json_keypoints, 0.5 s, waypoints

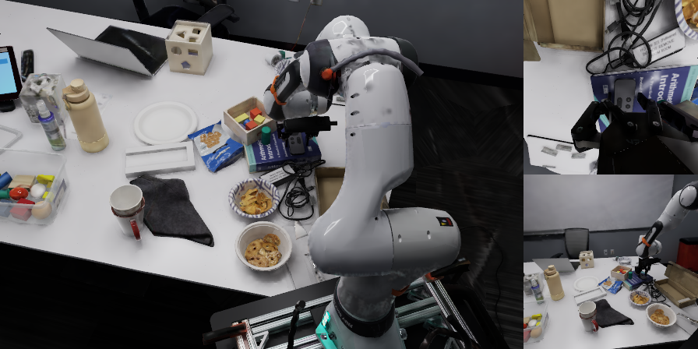R 639 -100 61, 2 -1 -100, 19 98 0, 63. Camera -365 333 1159, 62 -20 -76, -29 -96 1
{"arm": {"points": [636.7, -99.1, 180.6, 631.2, -140.2, 60.7, 647.1, -59.3, 60.6]}}

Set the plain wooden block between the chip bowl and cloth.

{"arm": {"points": [638.9, -95.0, 256.8, 633.6, -135.2, 136.9, 649.7, -56.1, 136.8]}}
